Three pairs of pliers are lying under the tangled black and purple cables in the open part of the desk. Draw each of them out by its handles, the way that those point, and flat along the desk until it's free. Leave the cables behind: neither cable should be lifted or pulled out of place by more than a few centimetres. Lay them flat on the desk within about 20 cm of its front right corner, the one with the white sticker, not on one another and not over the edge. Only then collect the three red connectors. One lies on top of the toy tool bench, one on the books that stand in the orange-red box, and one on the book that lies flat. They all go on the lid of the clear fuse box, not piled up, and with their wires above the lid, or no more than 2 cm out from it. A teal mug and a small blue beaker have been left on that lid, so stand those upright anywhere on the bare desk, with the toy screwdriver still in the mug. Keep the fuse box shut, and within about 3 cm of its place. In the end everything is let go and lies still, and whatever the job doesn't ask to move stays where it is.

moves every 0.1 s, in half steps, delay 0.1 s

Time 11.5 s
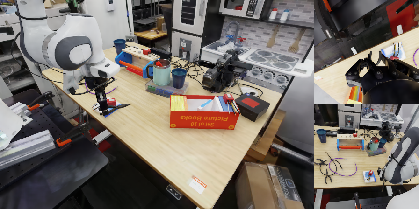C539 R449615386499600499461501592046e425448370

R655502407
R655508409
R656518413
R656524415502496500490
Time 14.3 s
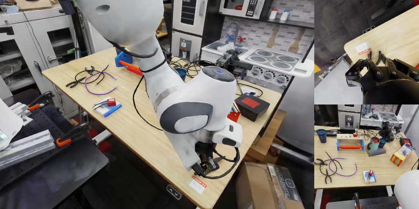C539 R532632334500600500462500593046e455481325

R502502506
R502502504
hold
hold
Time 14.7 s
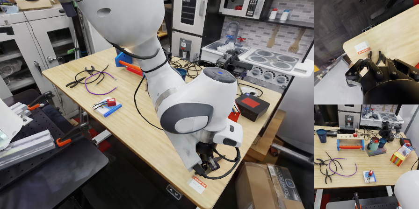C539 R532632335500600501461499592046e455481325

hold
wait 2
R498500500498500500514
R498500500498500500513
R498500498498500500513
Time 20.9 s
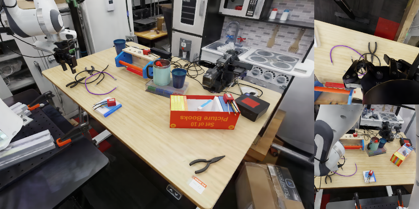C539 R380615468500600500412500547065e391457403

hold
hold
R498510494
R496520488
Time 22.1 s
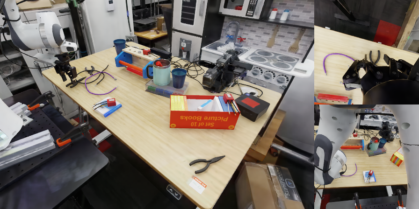C539 R378628462498600497411500546065e389465410

R500524512506502496500
R500520512506502498500
R502514510506502498500
R502508510506502498500
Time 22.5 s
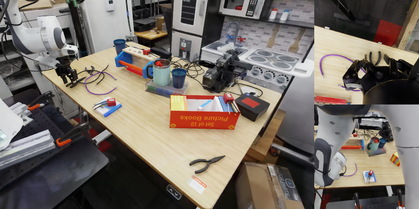C539 R378632462499600497411500545065e388468412

R502504508506502498500
R502502508506502498500
R502502508506502498500
R502502508506502498500
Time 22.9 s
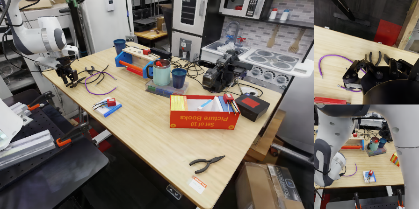C539 R378632463499600497411500546065e388469412

R502502506504502498460
R500502502502502498460
R500500500502500498460
R500500500502500500460
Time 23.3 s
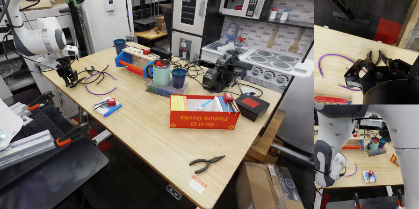C539 R378633463500600499411500546049e387469413

R500500500500500500460
R500500498500500500460
R500500498500500500460
hold
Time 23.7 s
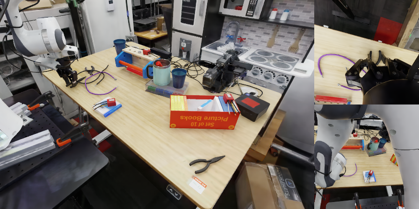C539 R378633464500600500411500546046e387469413

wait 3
R496492490
R493486482
R485484466
R479484453
R468484433
R462484419
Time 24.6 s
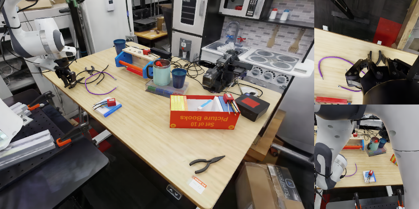C539 R376633461500600501411499546046e385469413

R459484411
R459482409
R468482421
R476480433
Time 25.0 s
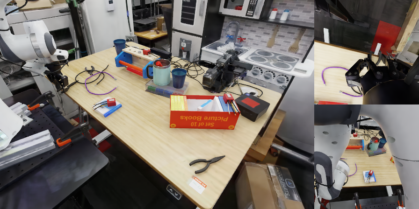C539 R370633450500600501411499546046e379467411

R497470456
R515458474
R532442491
R544430499
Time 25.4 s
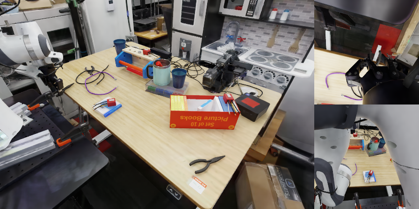C539 R368632443500600500411500546046e375465410

R544430499
R542434495
R528448491
R514462490496496500490
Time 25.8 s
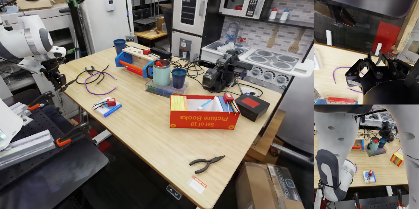C539 R374626444500600502412499548046e379460406

R504472488496494500490
R500478490494494500490
R502480490494494500490
R504480494496496500490
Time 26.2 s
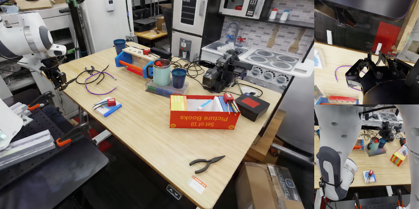C539 R375624444500600501412499548046e381458405

R506482498
R506486498
R502492496
R498498496
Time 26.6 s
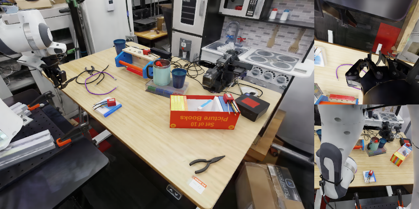C539 R375622443500600500411500546046e382456403

R498502498
R498504500
R500504502
R500504502
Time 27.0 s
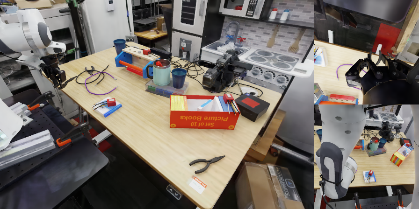C539 R375621443500600500411500546046e382455402

R500504502
R500504502
R500504502
R498504502
R498504502
R506502496
R516498488
R535492473
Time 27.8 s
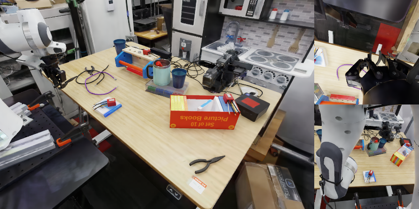C539 R375621443500600500412500547046e383455402

R553484458
R580470440502502500490
R600456425
R617444409504504500490
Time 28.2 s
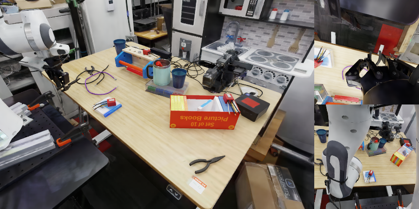C539 R383621437500600498412501547046e386454401

R627434396504504502490
R631434390506506502490
R633436388506506502490
R633446386506506502490
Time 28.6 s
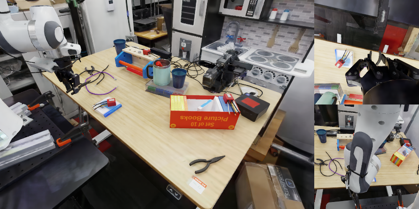C539 R403615422501600497414502550046e396448392

R631456388506506502490
R631466390508506502490
R631474392508506500490
R633482392508506500490
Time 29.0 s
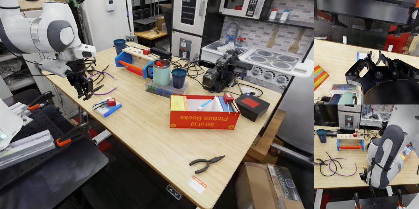C539 R424611404500600497416502554046e408443380

R633486394506506500490
R635490396506506500490
R641490398506506498490
R645492396504506498490
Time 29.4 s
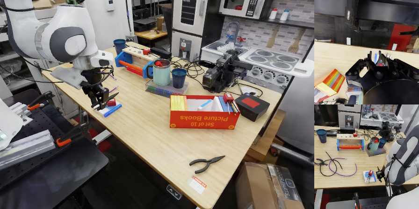C539 R444610387499600499419500558046e419443366

R647494396502506498490
R647498396500506498490
R647502398500506500490
R645510402502506500490
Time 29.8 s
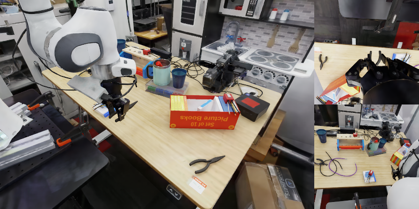C539 R465608370500600499421501562046e426443349

R645516404502506502490
R647526404504506502490
R649532404504506502490
R651538405504506500490
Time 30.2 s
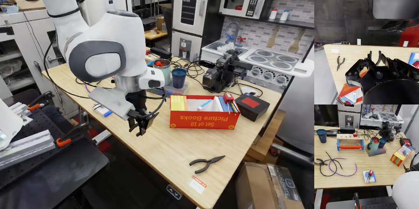C539 R485608353500600498424501565046e431447337

R653544405504506500490
R653550405502506500490
R653556405502506502490
R647560410504506502490
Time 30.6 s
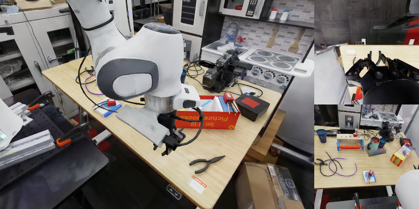C539 R505611336500600498426501567046e438455327

R642564414504506500490
R624566428
R606568439
R583568456
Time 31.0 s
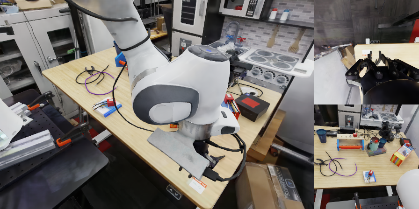C539 R523617323500600499428501569046e446466320

R565566468
R547560479
R534556485
R524548489
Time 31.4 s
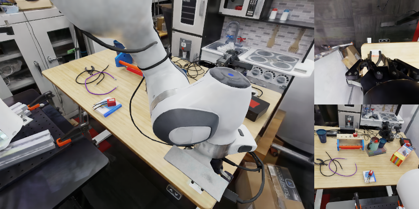C539 R531625319500600500428500569046e450476317

R518542491
R514534492
R512528492
R512522492
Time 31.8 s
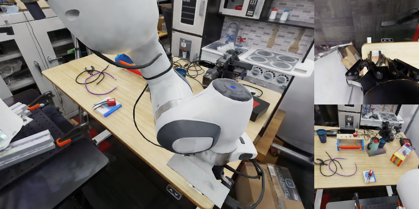C539 R532630319500600501428499570046e452481316

R510516492
R510512492
R510510492
R510510492
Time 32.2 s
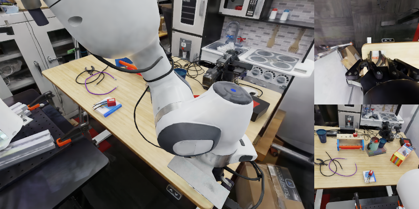C539 R532631318500600501428499570046e453482316

R508510494
R506510494
R504508498
R504506500
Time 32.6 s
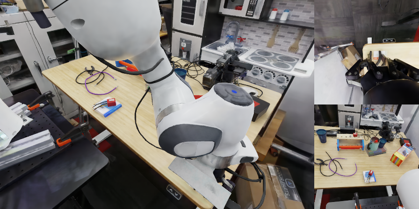C539 R533632318500600500428499570046e453482317

hold
hold
hold
hold
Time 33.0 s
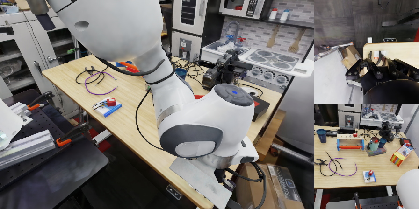C539 R534632318500600500428500569046e453483317

hold
R498500498500502500514
R498500498500502500513
R498500498500502500513
R498500500500502500506
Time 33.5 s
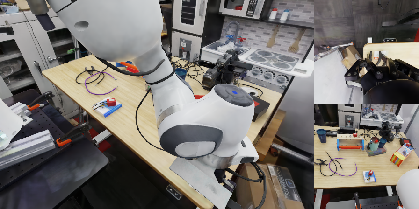C539 R534632317500600500428500569056e453483317

hold
hold
hold
hold
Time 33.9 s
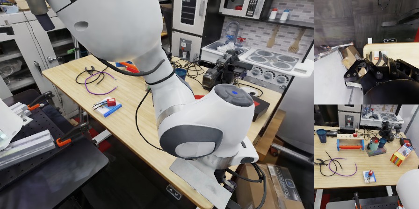C539 R534632317500600500428500570058e453483317

hold
hold
hold
R498488504
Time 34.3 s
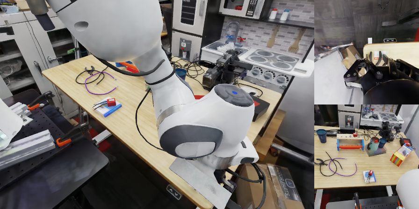C539 R534632317500600500429500570058e453483317

R498478504
R485466520
R473456537500498500500
R448450566500494500500
R425448590500490502500
R401450615498486502500
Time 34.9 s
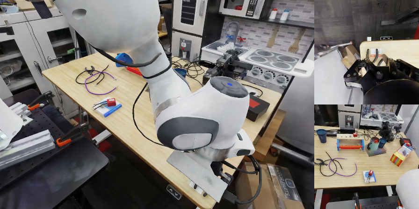C539 R531630323500600501428500569058e453479319

R384450629498482502500
R374452636498480500500
R370452634496478500500
R370454630496476500500
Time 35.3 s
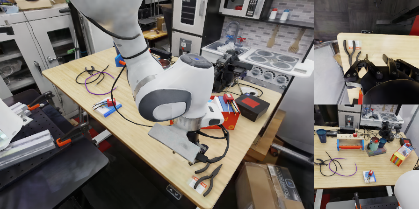C539 R518626344500600502422498563058e450471328

R372454626496476500500
R376456624496474498500
R380458624496472498500
R382462624496470498500
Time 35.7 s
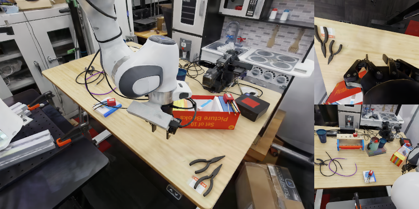C539 R500623366499600502415498552058e447463340

R384462623496470498500
R386466623496470498506
R390466623496470496506
R392470623496468496508
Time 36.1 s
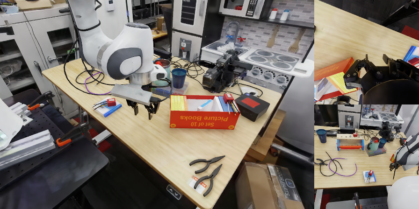C539 R483621388498600501408498538062e442458354

R394470625498468496500
R396472625498468496505
R398474625498466496500
R400476625498466496505
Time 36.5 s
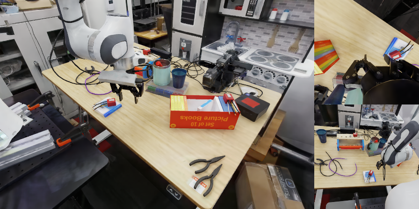C539 R466619410498600501403498523069e435456368

R400478627498466496500
R402480629498468498505
R406482633496468498500
R408486633496468496505
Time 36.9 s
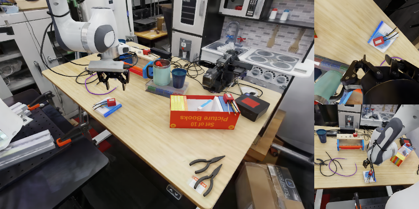C539 R448617431499600502400499506074e428455380

R410490637494468496500
R406496639494468498500
R406502641494470498500
R406506643496472500500
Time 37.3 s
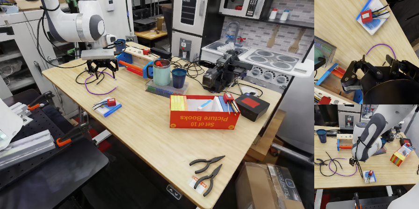C539 R432614452500600502401500488078e421456388

R406508645496474500500
R404508647496476500500
R404508649496476500500
R402508651494478500500
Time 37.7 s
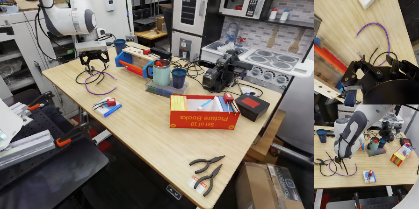C539 R417614473500600502403501474078e415461398

R402510651494478500500
R410510643494480502500
R416512635496482502500
R433512612496484502500
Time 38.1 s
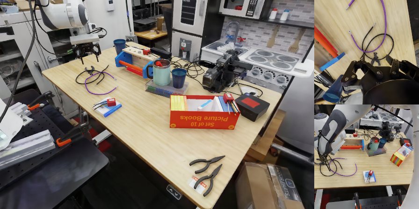C539 R401613494501600502406502465078e409469407

R447512596496488502500
R464512571494490502500
R474508555494492502500
R487506534494494502500
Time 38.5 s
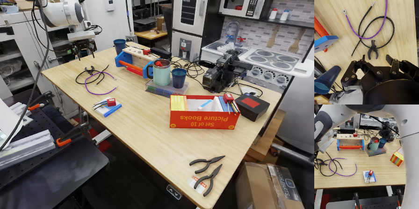C539 R392614507501600502408502461078e405477413

R495504520494494502500
R498502510494496502500
R500502504496496502500
R498500502496496502500
